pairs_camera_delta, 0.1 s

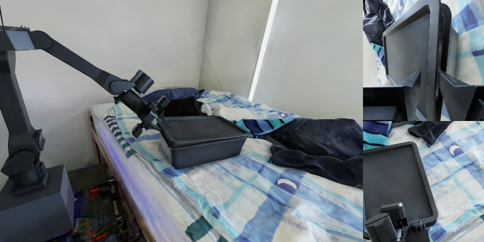R -67 27 585, 69 63 36, -67 74 -1, 25. Camera 376, 6 -92 -39

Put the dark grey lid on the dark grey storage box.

position x=-14 y=+0 z=-7 rotation rx=-0.1 ry=-0.2 rz=+0.8 grip=+1
